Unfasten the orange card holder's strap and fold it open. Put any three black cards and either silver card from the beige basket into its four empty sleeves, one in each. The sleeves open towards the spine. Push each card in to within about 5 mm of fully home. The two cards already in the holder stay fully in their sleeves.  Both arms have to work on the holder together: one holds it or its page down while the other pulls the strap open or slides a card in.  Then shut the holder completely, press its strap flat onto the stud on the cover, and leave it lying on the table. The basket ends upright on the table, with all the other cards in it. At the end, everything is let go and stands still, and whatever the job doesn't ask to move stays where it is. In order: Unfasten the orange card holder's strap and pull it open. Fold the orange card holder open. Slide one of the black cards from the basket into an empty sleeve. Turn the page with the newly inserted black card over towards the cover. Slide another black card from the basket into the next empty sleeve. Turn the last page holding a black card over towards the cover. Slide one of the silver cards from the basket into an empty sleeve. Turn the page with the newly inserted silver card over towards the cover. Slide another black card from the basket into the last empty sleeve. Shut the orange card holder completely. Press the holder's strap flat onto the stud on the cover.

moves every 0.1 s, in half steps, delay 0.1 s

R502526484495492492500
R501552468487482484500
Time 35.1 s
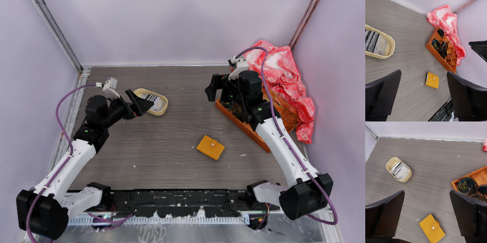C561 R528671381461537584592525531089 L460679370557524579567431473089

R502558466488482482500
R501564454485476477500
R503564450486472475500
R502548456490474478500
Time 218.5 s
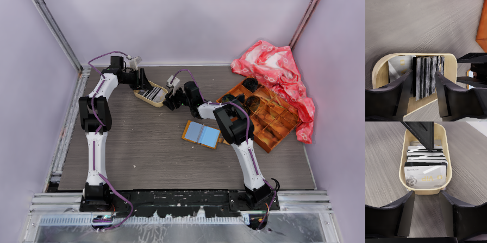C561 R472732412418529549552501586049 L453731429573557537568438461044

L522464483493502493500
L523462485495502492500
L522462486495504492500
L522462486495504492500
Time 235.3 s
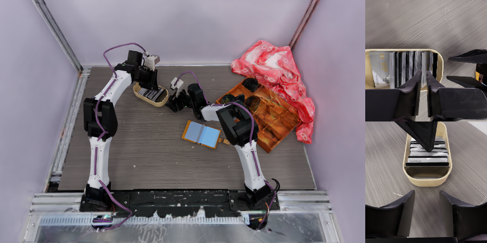C561 R477731409418529549552502585049 L463724421549576543583474451010

R503498498 L518488495514500515500
L523484495515502512500
L521482496514502510500
R500504500 L517488496512500507500
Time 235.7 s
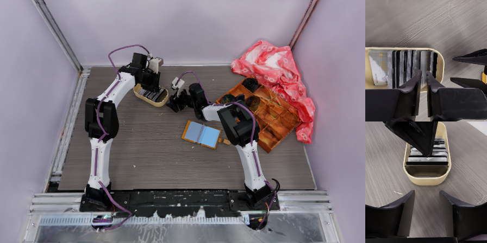C561 R477730408418528549552502586049 L465725419544578545584481450010

R500504500 L515492497509500503500
R500504500 L511492498508500502500
R500504500 L510488501507500500500
R500504500 L510484501507500500500
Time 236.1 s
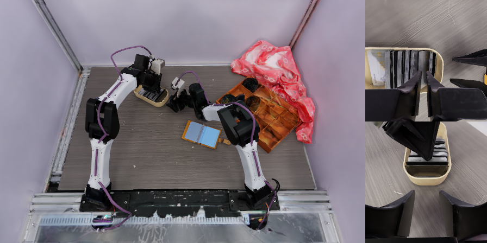C561 R477730408418529549551501586049 L465726419542578546585484450010

L512482500507502500500
L512482500506502498500
L512482500506502498500
L511484498506502498500
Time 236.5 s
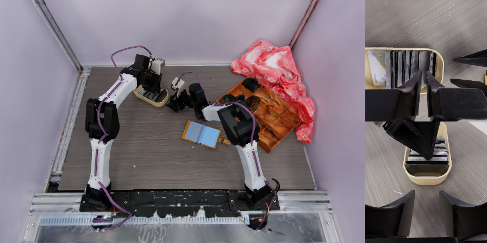C561 R477731408418529549552502586049 L465726419542578547585484449010

L509488499
L504494500
hold
L498506501
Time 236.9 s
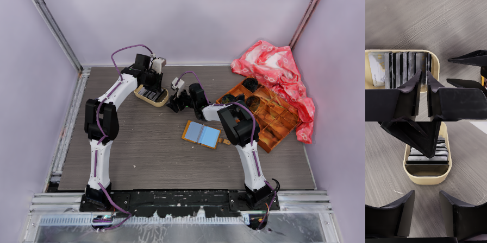C561 R477731408418529549552502586049 L467723419543576548584485448010

L497506499
L497506499
L497506499
L497506499
L497506499
L497506499
L497506499
L499508498
L501512497
L503514498
L503514498
L506508501
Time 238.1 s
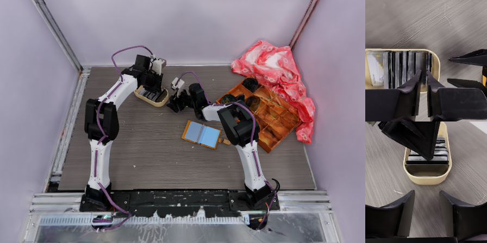C561 R477731408418529549552502586049 L467725419543577548584485448010

L506508501
L504504502
L506504501
L504504500
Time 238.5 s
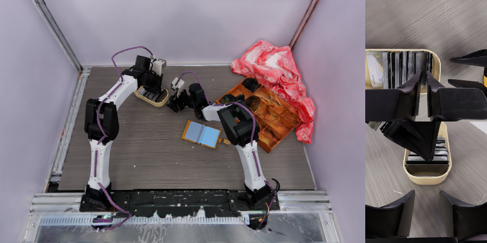C561 R477731408418529549552502586049 L467726419543576548584485448010

L504502500
L504502500
L504502500
L504502500
L504502500
L504502500
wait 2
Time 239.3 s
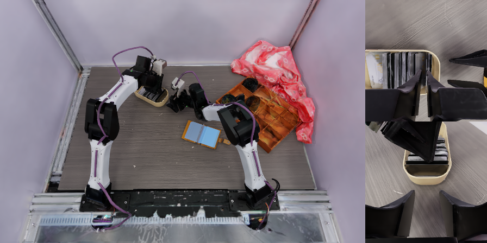C561 R477731408418529549552502586049 L467726419543576548584485448010

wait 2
L500504500501498502500
L502504499503498505500
L502508499504498507500
L501510497504500507500
L499510498
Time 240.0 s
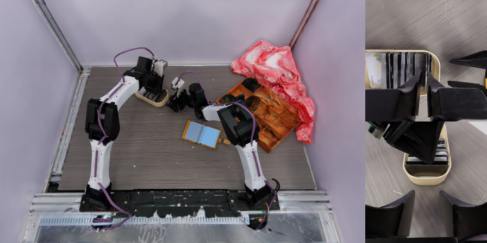C561 R477730408418529549552502586049 L468727418541577549585487448010

L497506502
L495502503
L498496504
L498496501
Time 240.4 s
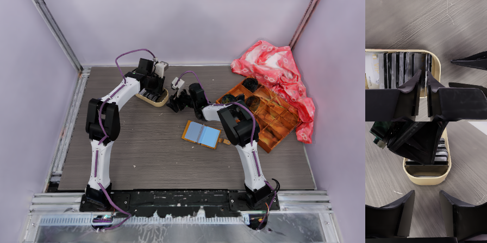C561 R477730408418529549552502586049 L468729418540577550585488449010

L498496501
L497498499
L497498499
L497496499
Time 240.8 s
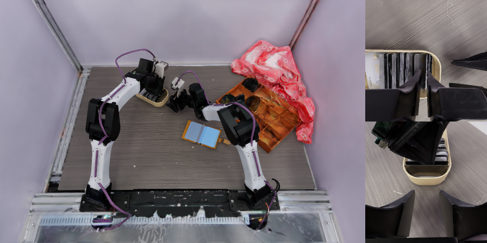C561 R477730408418529549552502586049 L468729418540577550585489449010

L498492501
L499490503
L499490503
L499492503
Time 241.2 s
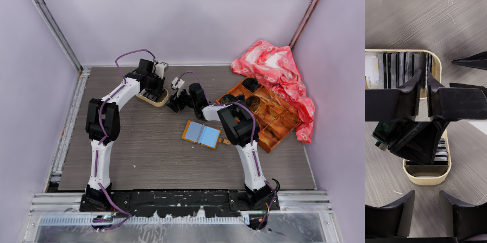C561 R477730408418529549552502586049 L468730418540577549585489448010

L499492503
L499492503
L499494503498500497500
L498498501496500493500
L499500503495500492500
L500504500492500488500
L503504498493500490500
L502506499493500490500
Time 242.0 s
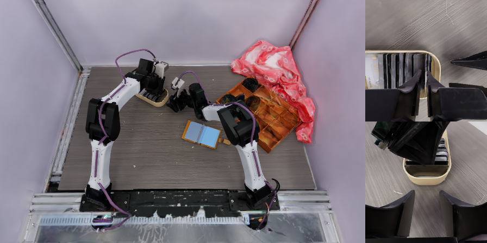C561 R477730408418529549552502586049 L468729418542576549584488448010

L503506498495500492495
L503506498495500492495
L503506498493498493495
L502508499494498494500
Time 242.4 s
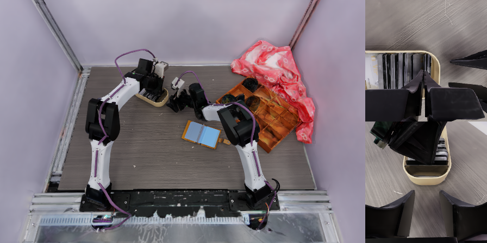C561 R477730408418529549552502586049 L468729418543576549584487447002

L502508499494498494500
L498508501495498496500
L496508500
L496508500
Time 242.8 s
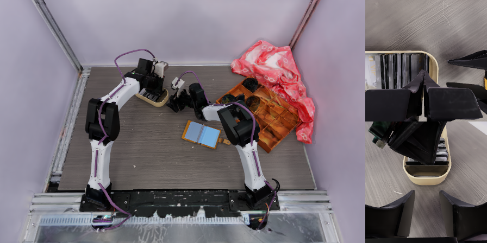C561 R477730408418529549552502586049 L469728418544575548584484448000

L499512498
L501514497
L500514496
L500514496
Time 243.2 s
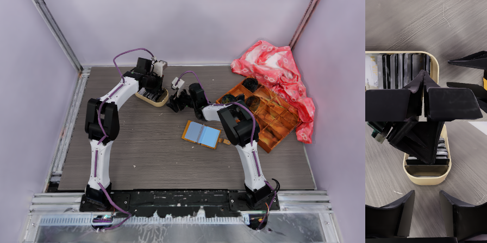C561 R477730408418529549552502586049 L468728419545575548584484448001

L501514497
L501514497
L501512497
L498510497
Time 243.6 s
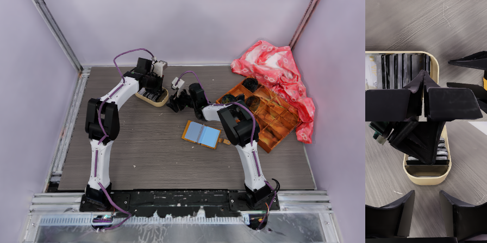C561 R477730408418529549552502586049 L469728418545576548584483448001

L498508497
L498508497
L497508499499500503508
L496508498499500503508
L496508498498500501507
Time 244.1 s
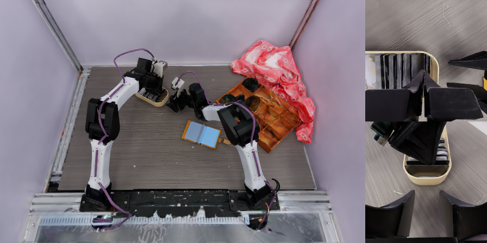C561 R477730408418529549552502586049 L469729418545576547584483449006

L497502499
L496502500
L496504500
L497508499
L497512499
L496512500
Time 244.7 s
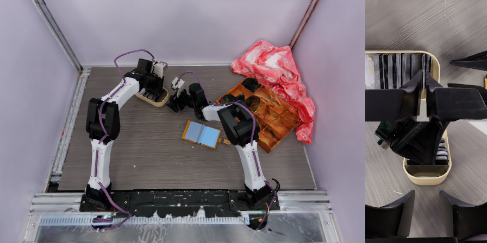C561 R477730408418529549552502586049 L468730418544577547584483449006

L498508504
L499502506
L497500507
L500500507
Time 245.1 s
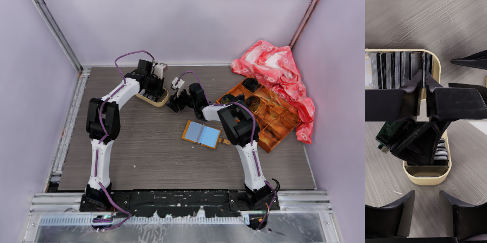C561 R477730408418529549552502586049 L468731417544577546584482449006

L500500507
L499500506
L499500506
L498500504
L499498503
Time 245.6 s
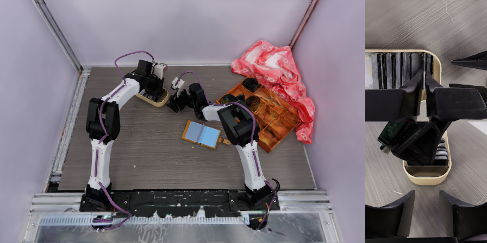C561 R477730408418529549552502586049 L468732418544577547584483449006

hold
hold
hold
hold
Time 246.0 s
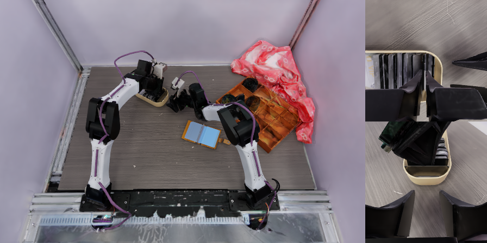C561 R477730408418529549552502586049 L468732418544576547584483449006

L502498499500500500495
L502498499500500500495
hold
hold
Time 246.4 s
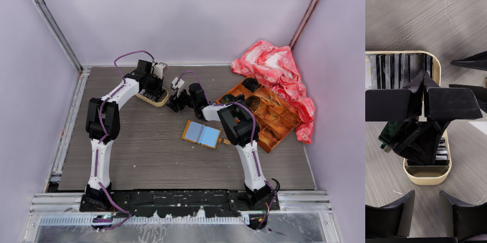C561 R477730408418529549552502586049 L469731418546576547583482448000

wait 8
L496488500
L494476502
L491448504
L490422507
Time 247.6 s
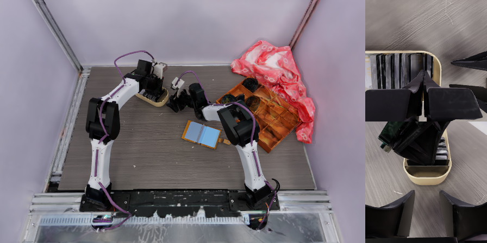C561 R477730408418529549552502586049 L467731418543577547584483449000

L491398508
L491390508
L492424498
L495456492495504496500
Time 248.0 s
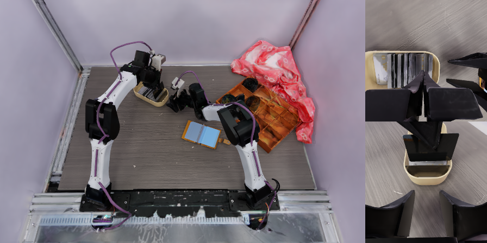C561 R477730408418529549552502586049 L466716422542575551585486450001

L500488486493504497500
L503496486493506497500
L506492494497504495500
L507490496498504494500
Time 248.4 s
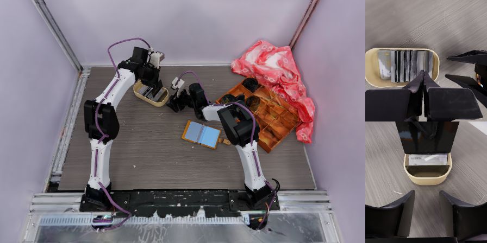C561 R477730408418529549552502586049 L465716420541577548585486450001

L507488500500504493500
L508488502501504494500
L508490502501504494500
L507494500
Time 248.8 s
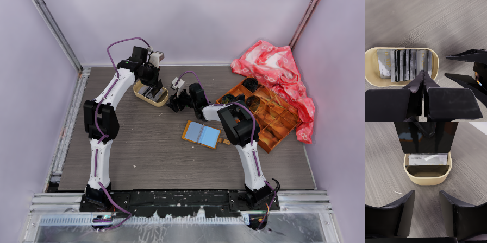C561 R477730408418529549552502586049 L465714420543577548585485449001

L505502497
L502506499
L499506498
L499506498
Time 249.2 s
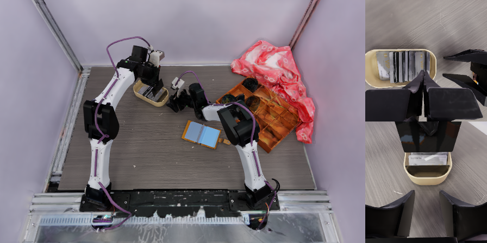C561 R477730408418529549552502586049 L466714420544576547584483448001

L497506499
L497506499
L499506498
L499506498
L500504500
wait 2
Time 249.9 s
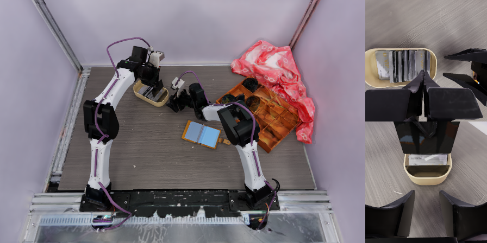C561 R477730408418529549552502586049 L466715420544576547584483448001

hold
R522484486498500497460
R542468473497498495460
R553458463496498493462
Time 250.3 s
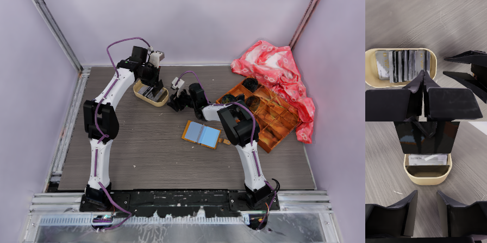C561 R478731408418530549552502586010 L466715420544576547584483448001

R571450452496496491489
R578444447500494493500
R576460444499492491500
R577480438498490489500 L525494486497498492500
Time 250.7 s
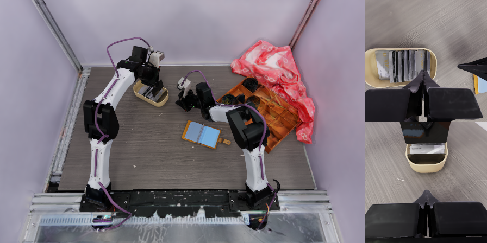C561 R489725402419534549552502585000 L466715420544577547584483448001

R575492435495490489500 L550488470494494483500
R574498430495490489500 L569484455490492478500
R576492429495490489500 L584478438489492472500
R574488430496490491500 L595456429493492467500
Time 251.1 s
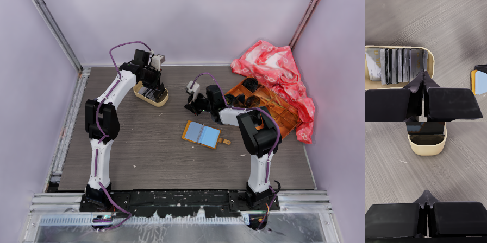C561 R500726395421539546551502586000 L470721416545578543585477454000

R572488432496488491500 L596436428497492462500
R573492429495488492500 L595440422496492460500
R574498426493488490500 L595448422494492458500
R571502423492488491500 L589458423494492458500
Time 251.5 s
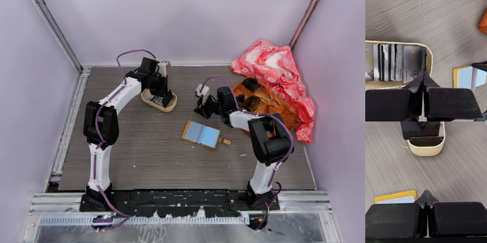C561 R511724388422543545550500587000 L480721405551575542584465459001

R572504420492488491500 L586462423494492458500
R571504418492488491500 L588462422493494457500
R570506417492486491500 L585464421493494459500
R569510415489486490500 L585468418492494458500
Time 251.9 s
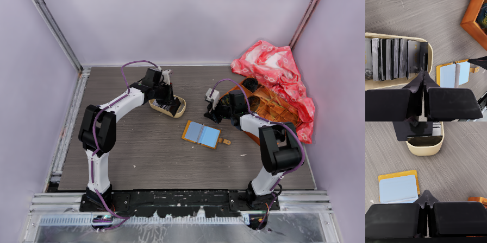C561 R523723381423547543549499587000 L489722395559569542580451466000

R565514413489486490500 L585474414490494459500
R564520411487486492500 L580476414489494462500
R553538409486486493500 L580484414488494463500
R542554411487486494500 L581492412485494462500
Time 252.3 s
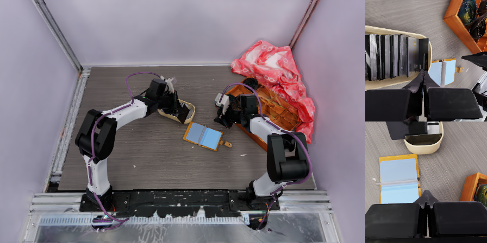C561 R534724374426553541547497588000 L499722385567561543574439472000

R531564411487486494500 L581498412486496464500
R517548427489486498500 L560496430487498473500
R506526451494488502500 L551508443488498477500
R497510466496490505500 L542516454488498482500
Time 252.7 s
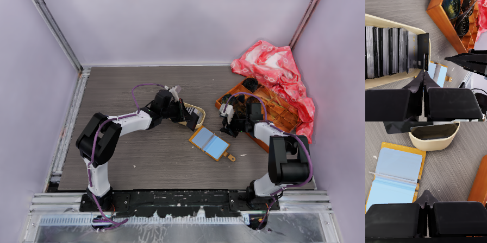C561 R539732367427558537544499590000 L508723377574553542565428476001

R494508468494492506500 L541524457488498482500
R494510468493494507500 L541528457489500483500
R494512468493496507500 L538532459490502488500
R494512468493496507500 L532534460489502490500
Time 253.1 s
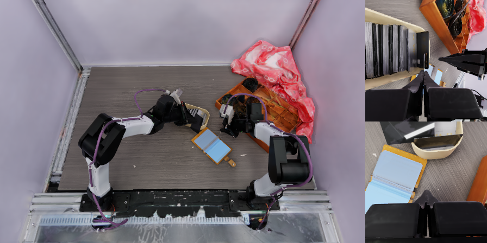C561 R539732367427557537543498590000 L513724375577546544559422479001

R495512470493496507500 L525538462488502496500
R494510473493496507500 L520540461489502498500
R495508474494496506500 L514544462489504502500
R495508474494496506500 L508550464489504505500
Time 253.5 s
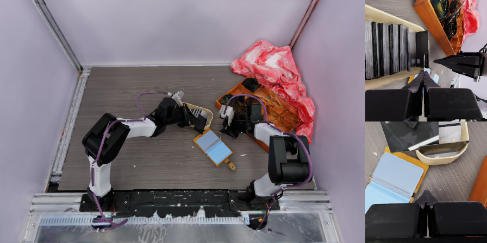C561 R538733366426557536543498590000 L515724374579542544554419480001

R495506477494496506500 L506554465490504507500
R497502485496496505500 L503552465488504508500
R497498492 L500552464489504509500
R498500494 L498552463488504510500
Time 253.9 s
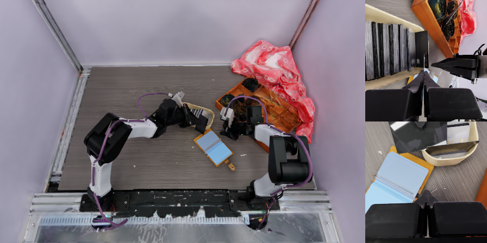C561 R538734363424556534541501591000 L516724374580540545553417480001

R498500494 L498552463489504512500
L496552464489504512500
L498552463487504513500
L496550464487504513500
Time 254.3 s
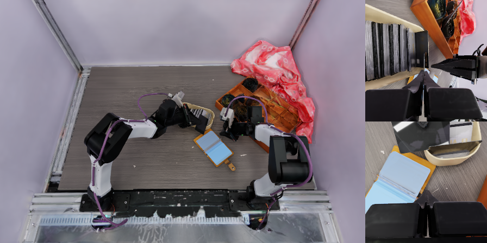C561 R538734363424556533541502591000 L517724374580539545552417479000

L495550467487504513500
L495548470486506511500
L491548472486504511500
L490546473487504513500
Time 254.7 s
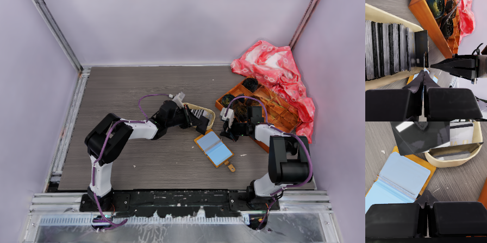C561 R538734362424556533541503591000 L517724373580539545552417479000

L490546473487504513500
L491546475487504513500
L490546473487504513500
L490546473487504513500
L491546475487504513500
L491546475487504513500
L491546475487504513500
L491546475487504513500
L491546475487504513500
R500500500 L500500500500500500500
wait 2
L499504498
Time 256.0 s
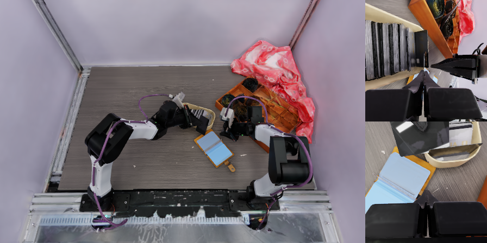C561 R538733363424556533541502591000 L517724373580538545552417479000

L499504498
L499504498
L499494498
L499484498
L499474498
L500462500
L500440500
L500418500
L500398500
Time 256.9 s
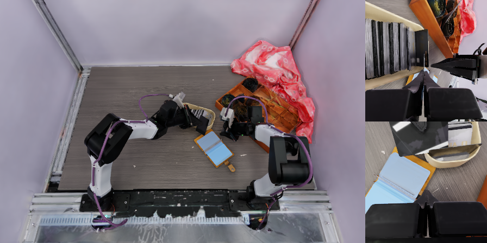C561 R538733363424556533541502591000 L517724372579542544554418482001

L502378506506500494500
L503380515512498490500
L506382524516498485500
L508384531521498481500
